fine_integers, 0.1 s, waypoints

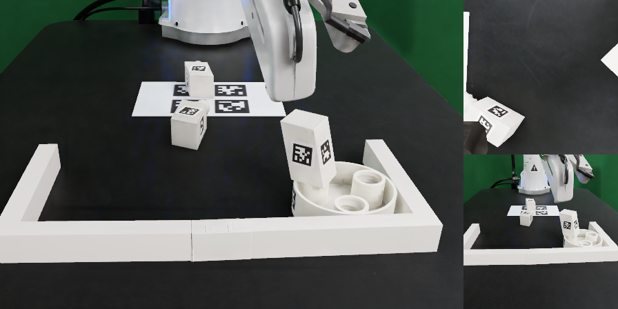R 547 17 145, -40 10 -91, 92 8 -39, 57. Camera 1060 -76 312, -88 10 -47, 11 99 2
54725,1666,14454,-18925,-20029,2867,5674

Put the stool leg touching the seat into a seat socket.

53986,149,14829,-15843,-20842,2919,5746
